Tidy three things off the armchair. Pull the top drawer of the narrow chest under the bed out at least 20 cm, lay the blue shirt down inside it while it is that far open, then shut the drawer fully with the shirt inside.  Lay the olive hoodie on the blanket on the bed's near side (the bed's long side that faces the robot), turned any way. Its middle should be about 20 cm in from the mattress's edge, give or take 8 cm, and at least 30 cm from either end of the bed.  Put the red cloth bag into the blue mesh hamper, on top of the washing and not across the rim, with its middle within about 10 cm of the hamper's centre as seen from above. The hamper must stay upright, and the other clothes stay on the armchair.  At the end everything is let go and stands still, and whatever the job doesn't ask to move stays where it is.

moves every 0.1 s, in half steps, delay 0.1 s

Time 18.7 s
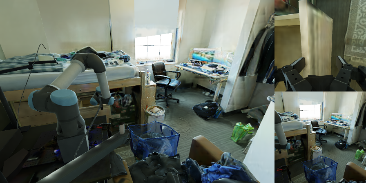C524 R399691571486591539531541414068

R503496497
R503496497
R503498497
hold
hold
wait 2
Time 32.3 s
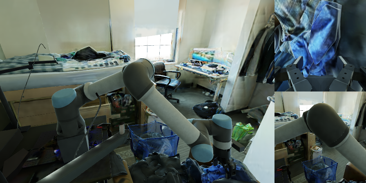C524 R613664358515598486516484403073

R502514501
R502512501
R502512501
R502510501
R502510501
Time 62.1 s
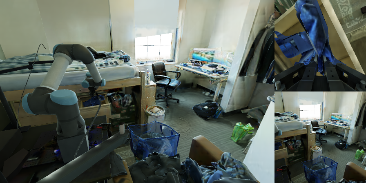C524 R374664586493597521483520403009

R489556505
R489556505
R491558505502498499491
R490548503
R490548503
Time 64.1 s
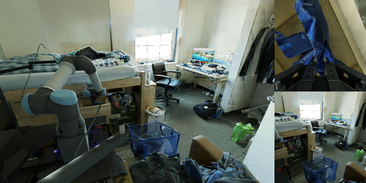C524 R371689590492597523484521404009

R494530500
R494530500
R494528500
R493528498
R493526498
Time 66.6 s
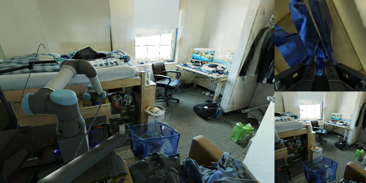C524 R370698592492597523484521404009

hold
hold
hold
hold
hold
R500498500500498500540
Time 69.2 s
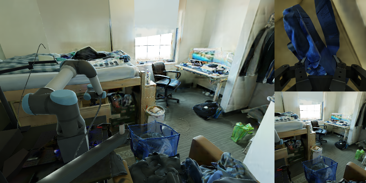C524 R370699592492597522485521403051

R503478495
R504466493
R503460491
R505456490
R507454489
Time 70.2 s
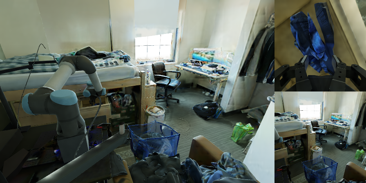C524 R370688590492597522485521403051

R514458483502498499500
R514456483
R514456483502496499500
R512458486
R516460483504492499509
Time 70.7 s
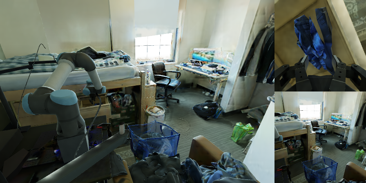C524 R372683588492597523486522403051

R519462480506488498509
R523464479508484498509
R526464476510480499509
R526468476510480499500
R526468476510478499508
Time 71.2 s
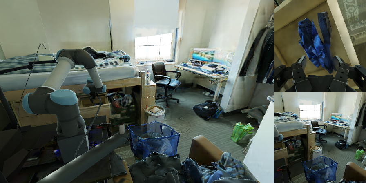C524 R375676585491596525493525403060

R528470475512478497508
R529470472512478497508
R529470472512478497508
R529470472512478497500
R523478479508484498500
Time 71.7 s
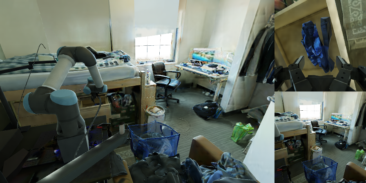C524 R379672582489595530504530405068

R516484485506490498500
R510492491502494499500
R507496494
R503498497
R503500497
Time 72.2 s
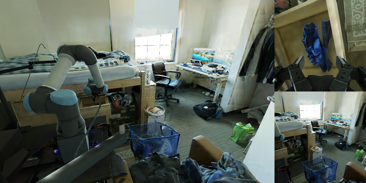C524 R381669580488594532510533406068

hold
hold
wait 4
R506502492502498499500
R513502481504496499500
R521504473504494499500
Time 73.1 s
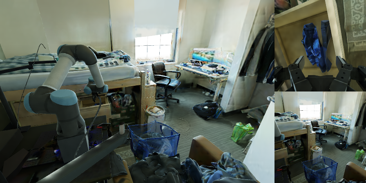C524 R381669579488594532510533406068

R526502467506492498500
R529502464506490498500
R531502464505490496500
R531504464505490496500
R528504467505492496500
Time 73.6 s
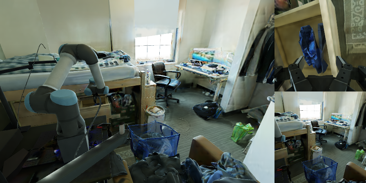C524 R385670575487594533514535407068

R528504469506492498500
R528506469506490498500
R530506466506490498500
R532508466506490498500
R532508466505490496500
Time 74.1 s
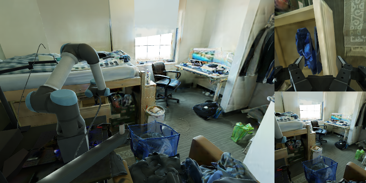C524 R389671569487593535519537409068

R532508466505490496500
R532508466505488496500
R528508469506490498500
R526516474506492498500
R523524481504494499500
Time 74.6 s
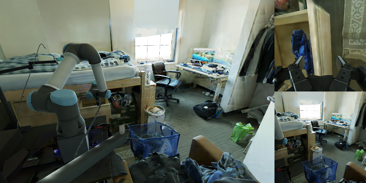C524 R394672564486592536525539411068

R523534485504494499500
R521542485
R521548485
R521550485499496498500
R520552484
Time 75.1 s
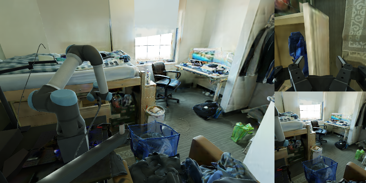C524 R398676562486591538527541413068

R517546487499496498500
R514546492
R512548497
R510552499
R511554501
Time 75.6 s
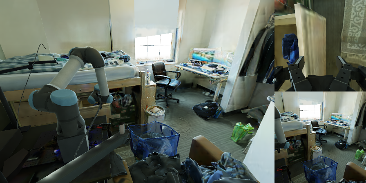C524 R400682560486591538529540413068

R511556501500498500500
R511556501
R511556501
R510552499
R503544510502498499500
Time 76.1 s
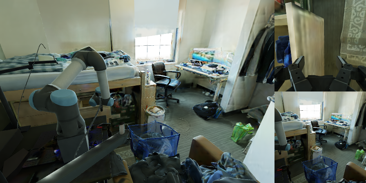C524 R402689561486591538530541414068

R498538521504498501500
R493532531506498500500
R490530536507498502500
R487528539507498502500
R485526542507498502500
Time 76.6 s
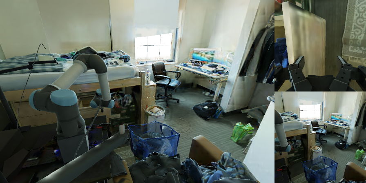C524 R402693565485590540530543415068

R485526540507498502500
R483522541507500502500
R481518541507500504500
R479514542507500504500
R477512542507500504500
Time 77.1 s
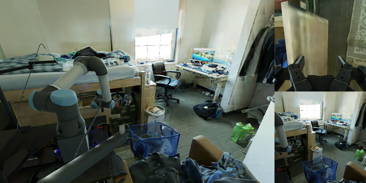C524 R401696571484589544530546417068

R476512545507500504500
R476512545507500504500
R476512545507500504500
R478512540507498502500
R478512540509498503500
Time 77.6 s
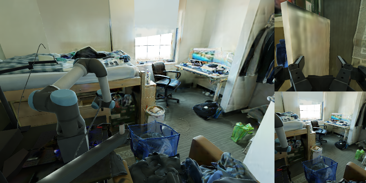C524 R398696578483586547529550419068

R478512540509498503500
R477512542512500505500
R477512542512500505500
R476512545514500504500
R476510545514500504500
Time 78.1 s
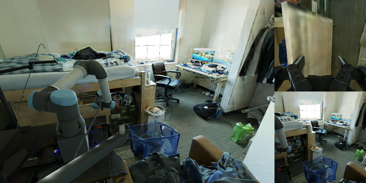C524 R396697584481584551528555421068

R476510545514500506500
R478510540512500505500
R477510542514498506500
R477510542514498504500
R478510544514498506500
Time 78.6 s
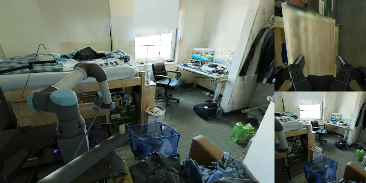C524 R393697591479579558527561426068

R478510544514500506500
R476510545514500506500
R476510545514500506500
R476510545514500506500
R479510542514500504500
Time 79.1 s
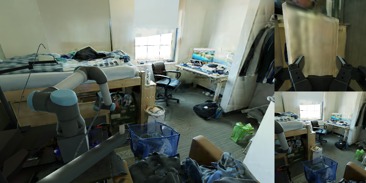C524 R391698598477574563525567430068

R479508542514498504500
R477508542514498504500
R477508542514498504500
R478508544514500506500
R476508545514500506500
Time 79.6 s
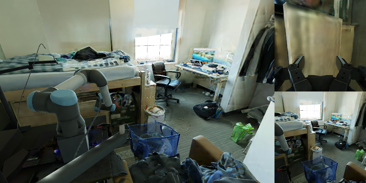C524 R388698604475569568524572435068

R476510545514500506500
R476510545514500506500
R478508540514500504500
R478508540512500505500
R478508538511500503500
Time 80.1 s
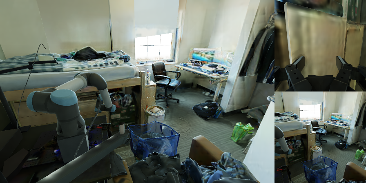C524 R386699611473563573521577440068

R480508537509498503500
R479508535509498502500
R481508533507498502500
R481508528505500503500
R483508526505500503500
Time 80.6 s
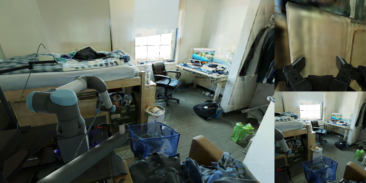C524 R384699617472559576520581444068

R484508524
R485510521505500503500
R485510519
R486510515
R487510512
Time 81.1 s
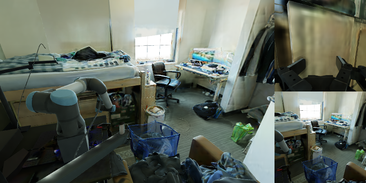C524 R382699622472557577519582447068

R488510510
R488510510
R488510508
R490510507502498499500
R489510505
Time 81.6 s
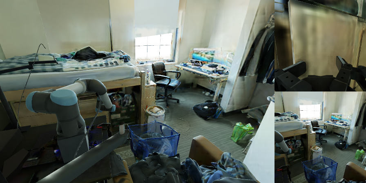C524 R381699624472556578519583447068

R491510505
R490510503
R490510503
R490510503
R490510503
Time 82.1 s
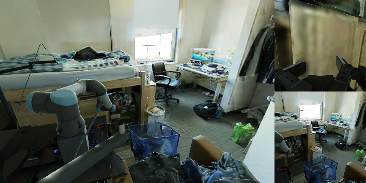C524 R381699626472555578519583448068

R490510503
R490510503501500502500
R490510503
R488510503
R490510503
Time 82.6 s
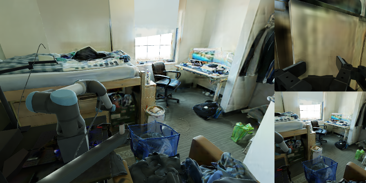C524 R380699627471555579519584449068

R490510503
R492510500
R491510498
R493510498
R493510496
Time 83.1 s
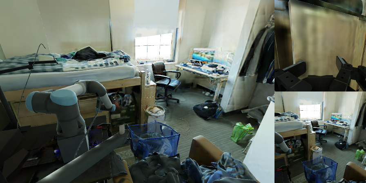C524 R380699628471554579519584449068

R493510496
R494510495
R494508495
R497506497
R499504498
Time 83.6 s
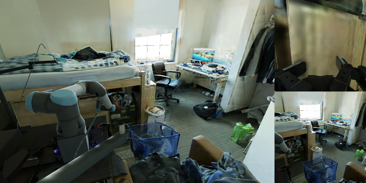C524 R379700627471555579519584449068

hold
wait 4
R499498504
R498498507
R497498511
R497498511
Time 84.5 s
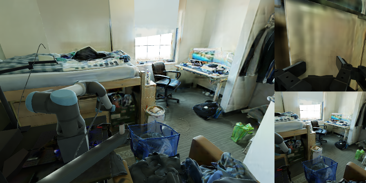C524 R379700627471555578519584448068

R496498514
R496498514
R497498511
R497498511
R497498509
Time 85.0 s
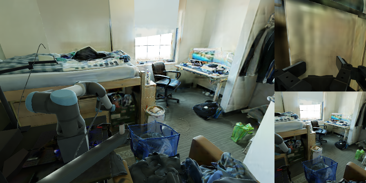C524 R378700629471555578519584448068

R497498509
R498498509
R498498509
R498498509
R498498509
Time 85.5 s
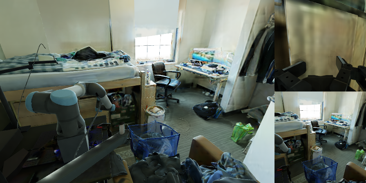C524 R378700630471555578519584448068

R498498509
R498498509
R498498509
R498498509
R498498507
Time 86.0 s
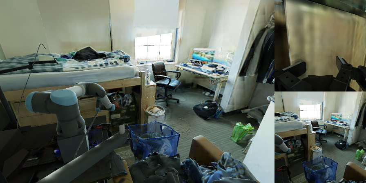C524 R378700631471555578519584448068

R500500500
R500500500
R500494506
R502496506
R501496504
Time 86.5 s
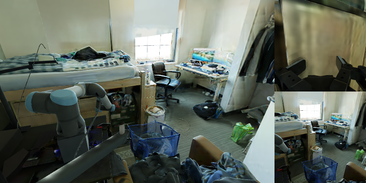C524 R377701630471555578519583448068

R501496504
R501496502
R504494493
R507494481
R511492474
R514488471
R515486473
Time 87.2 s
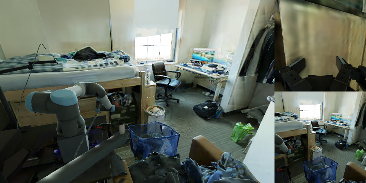C524 R378702628471555578518583448068

R515486475
R514486477
R513484480
R513484481
R512484484
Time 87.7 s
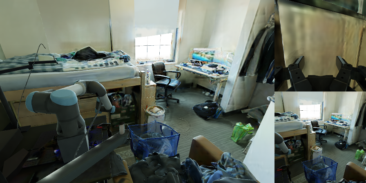C524 R379702624471555578518583448068

R512484486
R511484488
R510484491
R510484493502500499517
R508484493502500499517
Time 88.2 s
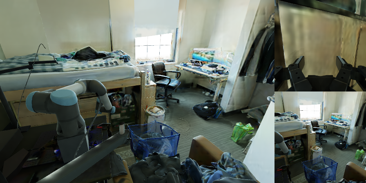C524 R380701621471555578518583448068

R509486495502500499517
R509486495502500499517
R508486498502500499507
R508486498
R508486498
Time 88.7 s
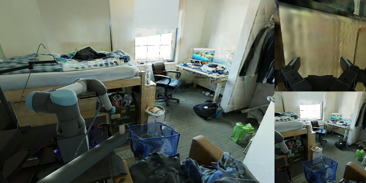C524 R381701619471555578519583448085

R508486498
R508486498
R508486498
R508486498
R508486498
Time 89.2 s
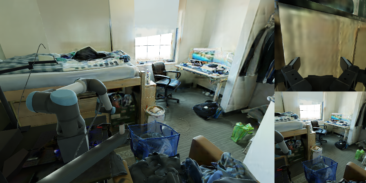C524 R381701618471555578519583448085

R508486498
R508486498
R506486500
R507486502
R505486503
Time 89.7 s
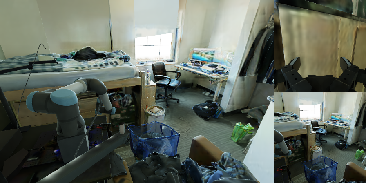C524 R382701617471555578519583448085

R506486505
R506486505
R506488505
R503490503
R503494503
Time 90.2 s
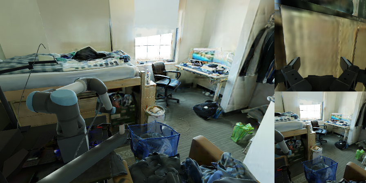C524 R382700617471555578519584448085

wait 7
R498504499
R498504499
R498504499
R510500497
R539492499498500494500
R586478502498500486500
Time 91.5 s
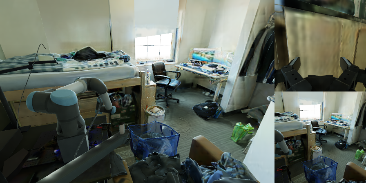C524 R383699618471555579519584449085

R644458501497502476500
R705436495495502468500
R759416481492502461500
R716428482494502466500
R747416462491502463500
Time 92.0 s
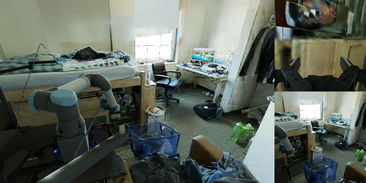C524 R401695617477559578527580447085

R774406438489500457500
R721422443490500465500
R752410415487498462500
R686432430490498472500
R718418400486498467500
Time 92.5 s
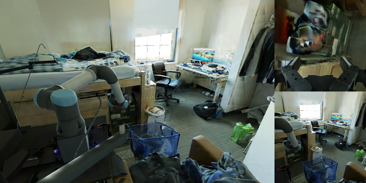C524 R441682609491567574543570443085

R742406366483496463500
R697422385485496469500
R713412353482494468500
R654434385487496477500
R664428357484494474500
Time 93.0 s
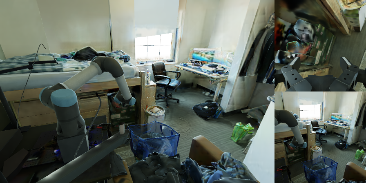C524 R470672595500572569554558439085

R669422333481492472500
R634436360485494477500
R633432344483492478500
R619434339482492480500
R610438338482492480500
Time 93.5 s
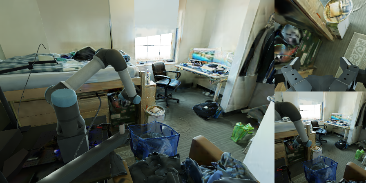C524 R493662574508578563563545437085

R592444352483492484500
R568456384488494487500
R544470422491496492500
R526480453496498495500
R513488475
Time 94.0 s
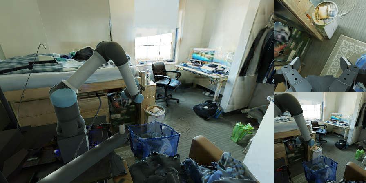C524 R507654553512582556569534436085

R507492488
R504494493
R503494495
R501494498
R502494499
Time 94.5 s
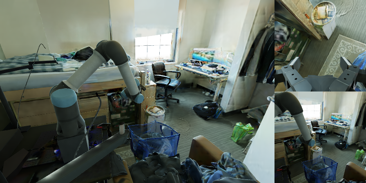C524 R509653550512582556569533436085

hold
hold
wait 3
R501504498498500501500
R514506490495498497500
R530512474488496495500
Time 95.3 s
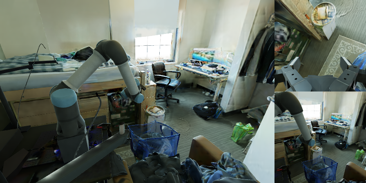C524 R509652549513582556569533436085

R551518456481492493500
R574524434474488489500
R593530412465484487500
R609534388459480487500
R619534367450474488500
